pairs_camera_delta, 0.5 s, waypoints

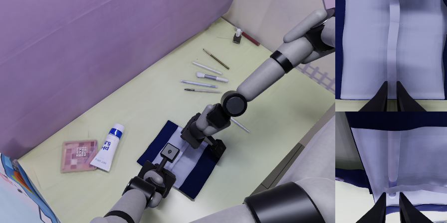R 63 82 959, -35 26 90, -56 71 -43, 14. L -10 199 887, 28 7 96, 83 48 -28, 10. Camera 889, 0 -51 -86

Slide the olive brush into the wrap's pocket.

R: position x=+19 y=-68 z=-13 rotation rx=-1.2 ry=+3.3 rz=+1.4 grip=+21 | L: position x=+1 y=+2 z=+0 rotation rx=-0.4 ry=+0.1 rz=-0.2 grip=-10
